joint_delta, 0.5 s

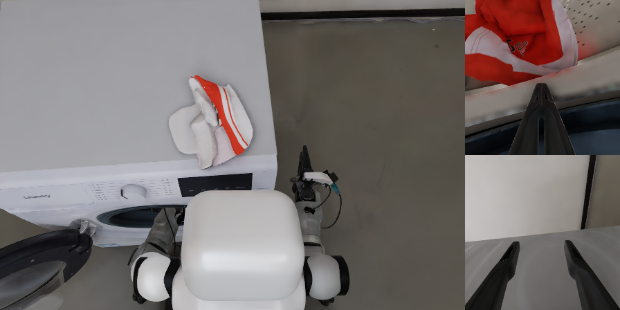R joints -8 -5 -3 19 97 6 0, 366 -208 490, 99 -6 -10, -10 6 -99, 41. L joints -10 17 -32 42 -40 -9 2, 278 148 347, 69 -33 -64, -19 -94 28, 0. Camera -37 16 1610, 33 -1 -94, -1 -100 0

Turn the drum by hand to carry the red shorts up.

L522488519460437432518501
